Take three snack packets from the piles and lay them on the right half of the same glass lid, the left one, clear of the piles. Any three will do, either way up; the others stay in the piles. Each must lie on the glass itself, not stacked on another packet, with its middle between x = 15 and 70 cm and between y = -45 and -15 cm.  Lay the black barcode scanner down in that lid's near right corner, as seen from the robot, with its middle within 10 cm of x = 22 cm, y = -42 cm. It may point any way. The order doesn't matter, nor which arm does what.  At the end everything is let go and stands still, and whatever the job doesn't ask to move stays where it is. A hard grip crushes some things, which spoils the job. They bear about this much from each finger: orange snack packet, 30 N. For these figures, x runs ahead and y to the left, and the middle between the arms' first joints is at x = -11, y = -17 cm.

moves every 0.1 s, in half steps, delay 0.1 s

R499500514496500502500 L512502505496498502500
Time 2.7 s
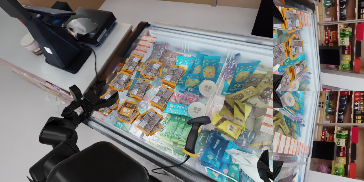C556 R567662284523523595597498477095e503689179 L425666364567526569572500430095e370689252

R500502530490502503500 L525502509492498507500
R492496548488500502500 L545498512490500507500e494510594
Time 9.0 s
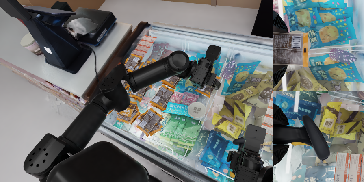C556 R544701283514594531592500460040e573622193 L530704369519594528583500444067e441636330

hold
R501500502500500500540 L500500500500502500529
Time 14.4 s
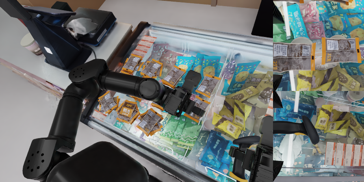C556 R549679281514594531592500460095e571618188 L503697338521594527579500439095e409628343

L376484472500506500500
L375490470500506500500e375480488
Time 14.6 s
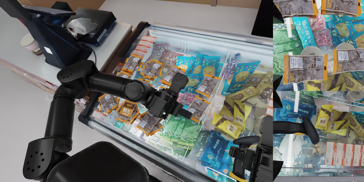C556 R549679281514594531592500460095e571618188 L491695336521594526578500438095e397626343

L376502472500506500500e376482477
L381508474502506499500
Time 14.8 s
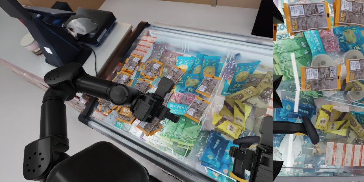C556 R549679281514594531592500460095e571618188 L478695333522594526577500436095e384625342

L402518474
L422522479
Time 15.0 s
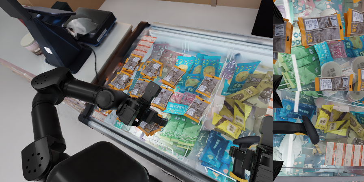C556 R549679281514594531592500460095e571618188 L467696331523594526576500435095e372625338

L451526486
L475526491
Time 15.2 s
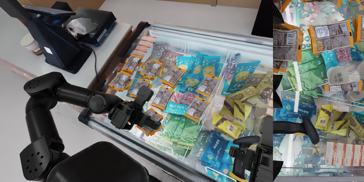C556 R549679281514594531592500460095e571618188 L460698329523594526576500435095e365626335

L490516494
L495506496
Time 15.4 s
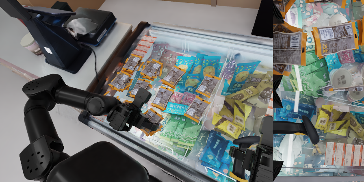C556 R549679281514594531592500460095e571618188 L458700329523594526576500435095e363626334

hold
hold
